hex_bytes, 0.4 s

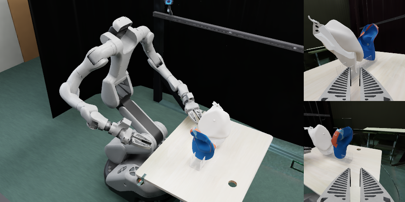R -19 1138 1220, 89 42 -15, -17 0 -99, 28. L 315 1212 1526, 26 15 -96, -96 13 -24, 26. Base. Camera 1321, 0 56 83, 100 0 0

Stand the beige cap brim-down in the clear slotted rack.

done
